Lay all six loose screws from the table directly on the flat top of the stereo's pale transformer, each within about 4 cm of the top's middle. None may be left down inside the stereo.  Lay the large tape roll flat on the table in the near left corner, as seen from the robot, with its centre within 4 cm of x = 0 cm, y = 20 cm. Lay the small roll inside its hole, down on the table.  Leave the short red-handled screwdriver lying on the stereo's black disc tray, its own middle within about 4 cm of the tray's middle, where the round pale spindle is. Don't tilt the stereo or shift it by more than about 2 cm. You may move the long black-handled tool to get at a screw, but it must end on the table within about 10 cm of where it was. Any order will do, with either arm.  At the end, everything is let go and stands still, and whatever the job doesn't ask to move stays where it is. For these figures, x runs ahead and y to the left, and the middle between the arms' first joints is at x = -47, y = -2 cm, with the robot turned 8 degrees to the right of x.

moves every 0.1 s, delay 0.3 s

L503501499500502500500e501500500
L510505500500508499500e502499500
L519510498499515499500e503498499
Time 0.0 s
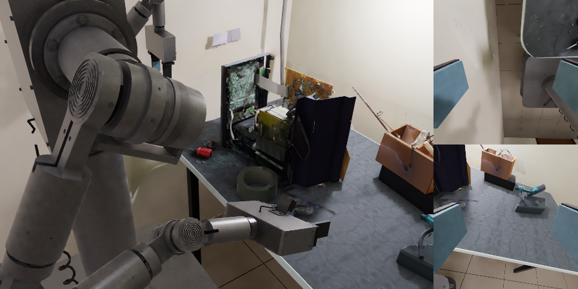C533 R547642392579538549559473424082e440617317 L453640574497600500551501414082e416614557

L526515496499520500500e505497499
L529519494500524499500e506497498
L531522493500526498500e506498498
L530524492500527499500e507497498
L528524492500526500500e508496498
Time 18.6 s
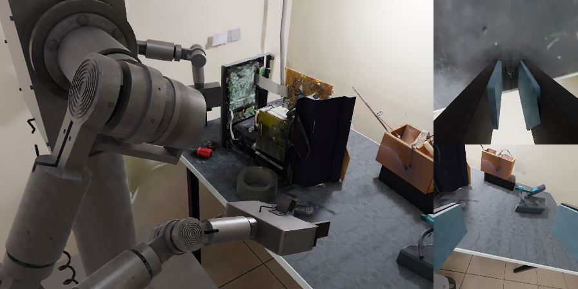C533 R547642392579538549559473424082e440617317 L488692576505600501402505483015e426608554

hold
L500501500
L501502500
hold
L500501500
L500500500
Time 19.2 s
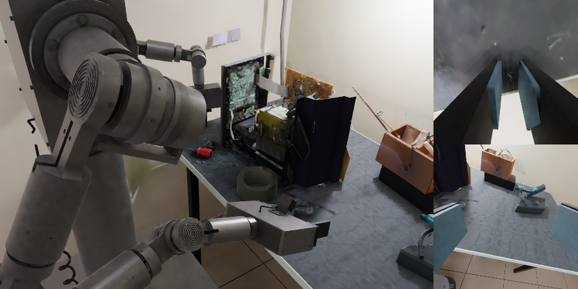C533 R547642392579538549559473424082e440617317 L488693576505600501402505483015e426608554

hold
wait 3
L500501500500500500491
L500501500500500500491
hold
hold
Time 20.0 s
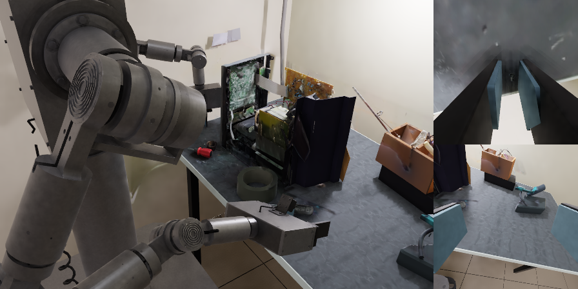C533 R547642392579538549559473424082e440617317 L488693576506600501402506483011e426608554

hold
hold
L500490499500500499496
L499479498
L499470487499495498500
L498464475497490496500
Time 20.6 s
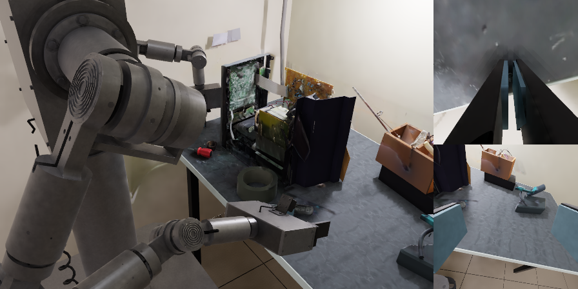C533 R547642392579538549559473424082e440617317 L489691575506600501402506484004e425609554

L498462470497490495500
L498461469497490495508
L498461468496489494500
L498461468497489494500
L498461468497490495500
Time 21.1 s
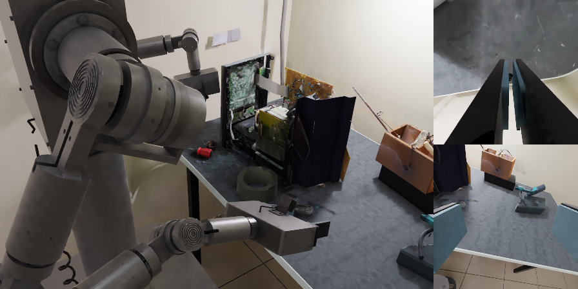C533 R547642392579538549559473424082e440617317 L487671563513599498406511467004e420616550

L498461468496490495500
L498461468497489494500
L499461468497489494500e510499485
L499461468496490495500e513495489
L498460469497490495500
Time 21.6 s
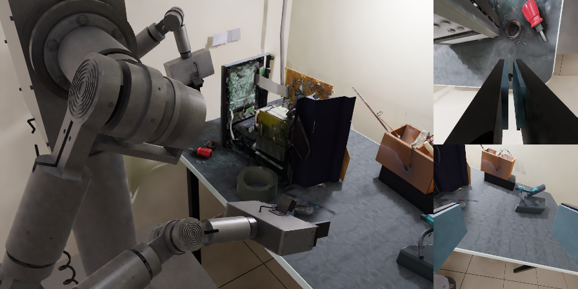C533 R547642392579538549559473424082e440617317 L485650547523597496417518447004e422619539

L499465472497491495500
L500470475497492495500
L500483487499496497500e507494501
L501496496e500498511
hold
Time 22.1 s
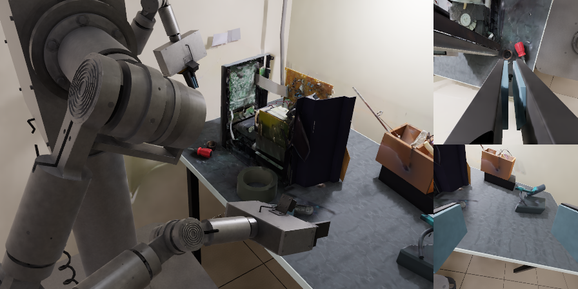C533 R547642392579538549559473424082e440617317 L483632532531595495430520432004e428617531

hold
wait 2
L503500499e501499500
L511499497499498499500e503497501
L521499494498496498500e505495501
L530499492498494497500e508492502
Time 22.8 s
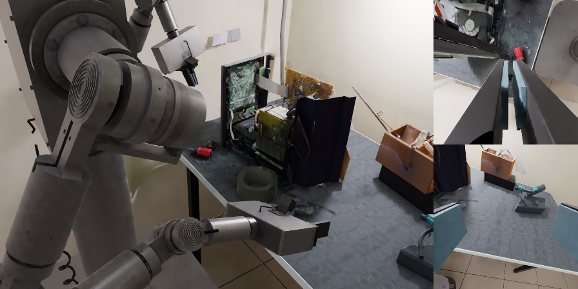C533 R547642392579538549559473424082e440617317 L483629530533594495431520430004e430615531

L537499489497492497500e509490503
L543500487496492496500e511488503
L547501486495491495500e511487502
L548503486495489495500e512486502
L549504487494488495500e512485503
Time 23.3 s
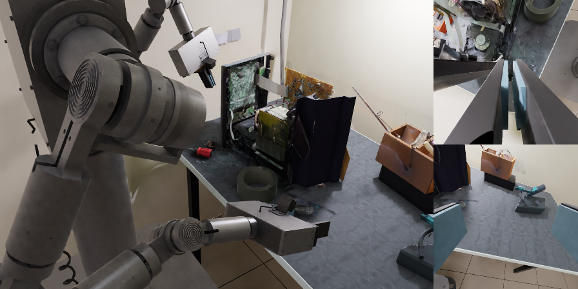C533 R547642392579538549559473424082e440617317 L499629525538592495441520422004e433612532

L548505488493488495500e513484503
L545506490493488495500e512483502
L542507493493488495500e511484502
L539507496493488495500e511484502
L534507499494488496500e510484501
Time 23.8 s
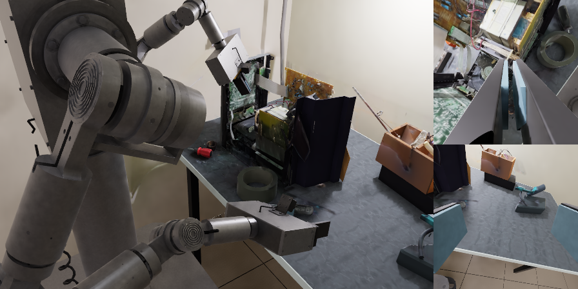C533 R547642392579538549559473424082e440617317 L526631517549587493462514409004e440604533

L530506501494489496500e509485501
L525504503495491496500e507488501
L519504504496493497500e505490500
L513503503497495498500e504493500
L507501503498497499500e502496500
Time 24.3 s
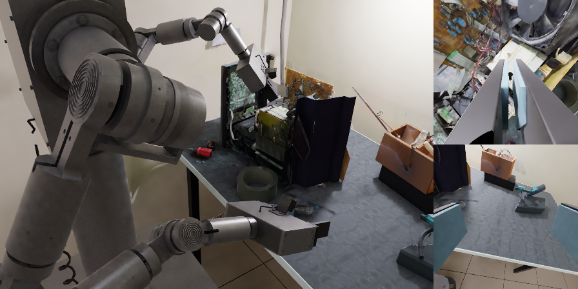C533 R547642392579538549559473424082e440617317 L546635515558581494484504401004e445596534

L503500501e501499500
hold
hold
hold
hold
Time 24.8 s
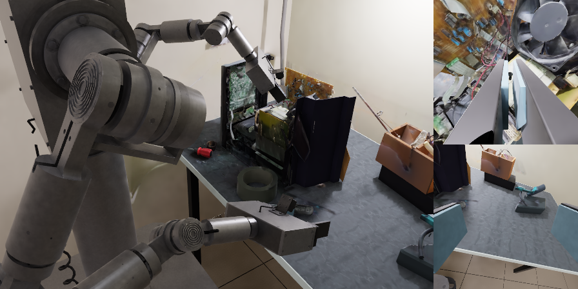C533 R547642392579538549559473424082e440617317 L551635516561579494490500400004e447593533

L501505500
L503509500
L504510500
L504510499e502494505
L503508499e502494507
L501506502
L500503501500500500514
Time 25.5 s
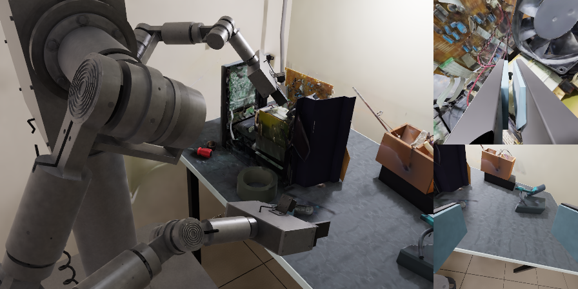C533 R547642392579538549559473424082e440617317 L552639515561579494491499400004e447592533

L500501500500500500508
hold
hold
hold
hold
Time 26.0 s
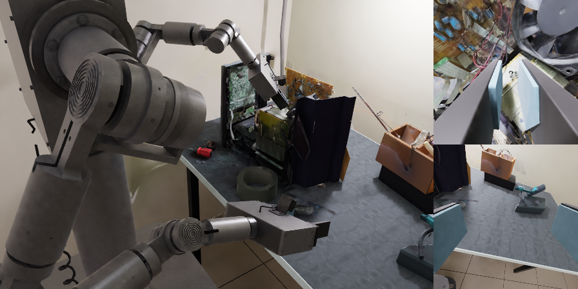C533 R547642392579538549559473424082e440617317 L553641515561579494491500400013e447591534

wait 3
L499491500
L498483499
L491478489498500500514
L482476480497501500514
L478476475496501499500
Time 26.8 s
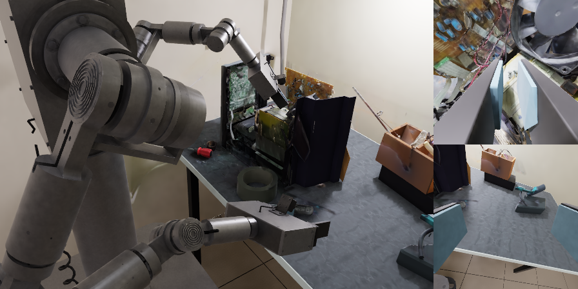C533 R547642392579538549559473424082e440617317 L553639515561579494491500400012e447591534

L476477473496501499500
L476477472496501500500e497504504
L476478473496501500500e499501502
L480481478497501500500
L485484481497501500500
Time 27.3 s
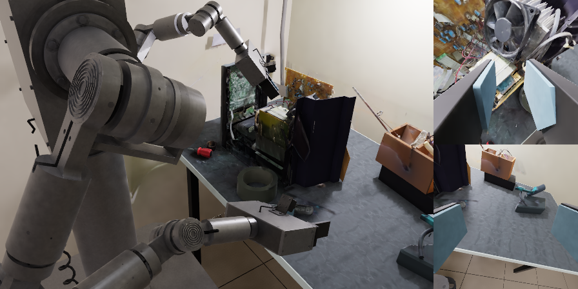C533 R547642392579538549559473424082e440617317 L542625503561578488490493401026e445594536

L492492491
L498498497
hold
hold
hold
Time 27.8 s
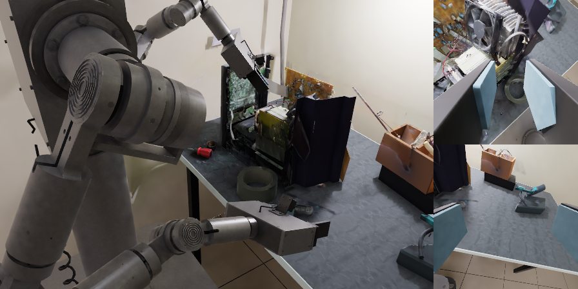C533 R547642392579538549559473424082e440617317 L534617495561578484488489401026e445595536

L499511500501501501500e499503499
L496538498504506505500e496509498
L489570497508511511500e493515496
L479594498510514514500e489519494
L468605499510517515500e486523493
L459606502509518516500e485523492
L456595503507516515500e486520492
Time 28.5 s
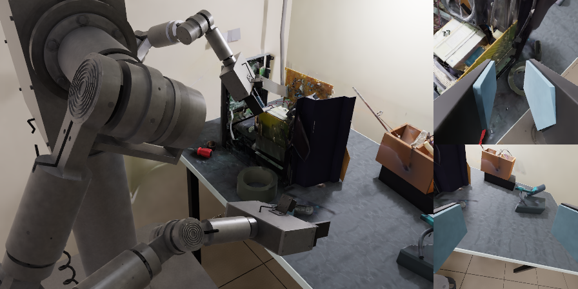C533 R547642392579538549559473424082e440617317 L530639494550585485477496403026e442600534

L460573504505512511500e488516494
L474543503503507506500e492510497
L489515501501502503500e497504499
L498502500
hold
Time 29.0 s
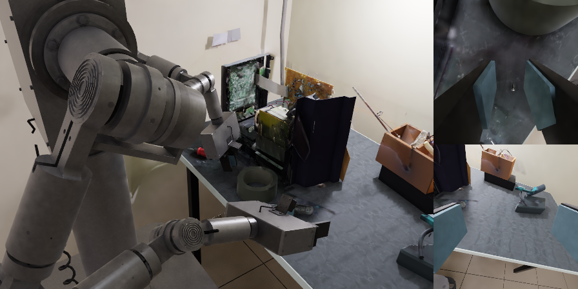C533 R547642392579538549559473424082e440617317 L510687495524596487451500413026e436610531

hold
hold
L500501500500500499488
L499501500500500499488
L498502501500500500495
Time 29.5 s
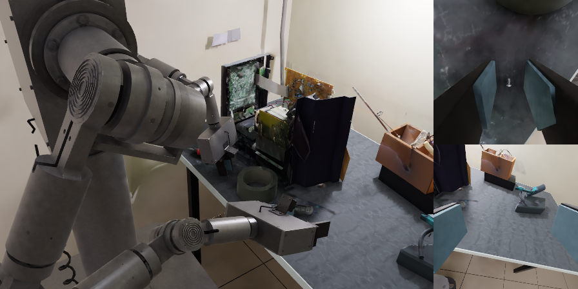C533 R547642392579538549559473424082e440617317 L508690495522597487450500414026e435611530

L499502501e493509488
L499502501e492511485
L498503497
L499502500
L499502501
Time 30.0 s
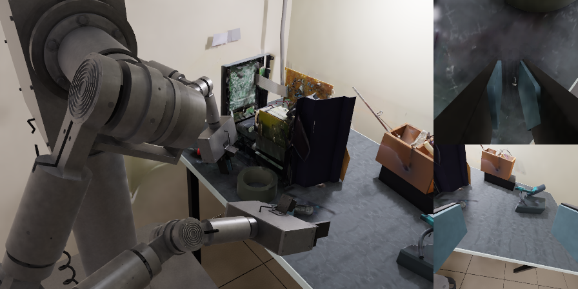C533 R547642392579538549559473424082e440617317 L508690496523597487450500414015e433613528

L499502500e496505492
L500502500e496505490
L500503498
L500502500
L500501501
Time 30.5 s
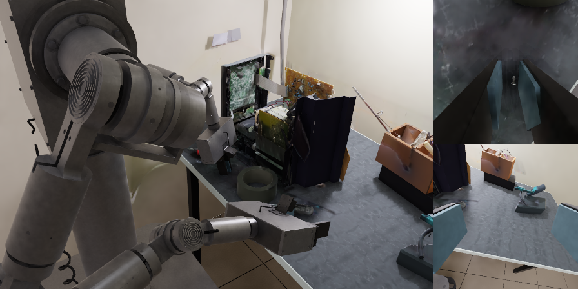C533 R547642392579538549559473424082e440617317 L508691496523597487450501414015e432615526

L500501500
L500502500
hold
L500501500
L500502500
hold
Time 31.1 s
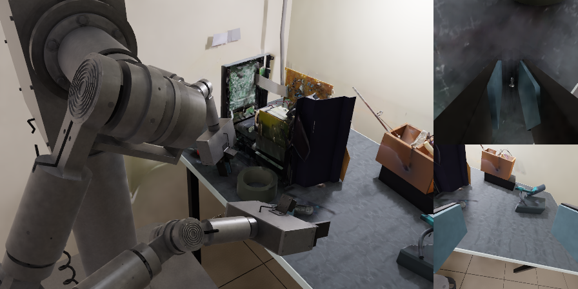C533 R547642392579538549559473424082e440617317 L508692496523597487450500414015e432615525

L500501500
L500502500
hold
L500500500
hold
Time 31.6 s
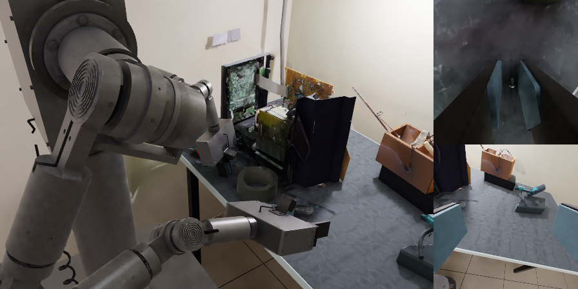C533 R547642392579538549559473424082e440617317 L508692496522597487449500414015e432615525

L499500500
L499499501
hold
hold
hold
L500500500500500500491
